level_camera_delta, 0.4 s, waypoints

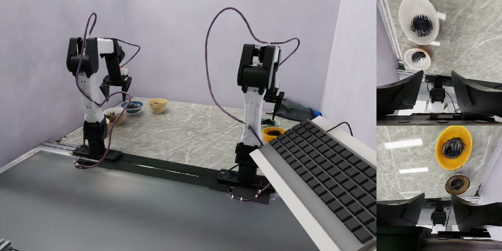R 303 419 1087, 9 97 21, 92 0 -40, 77. L -339 424 1304, 2 98 21, 99 0 -13, 78. Camera 592, 0 40 92, 100 0 0

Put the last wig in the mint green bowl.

R501505501498500501501 L500500500500500500500
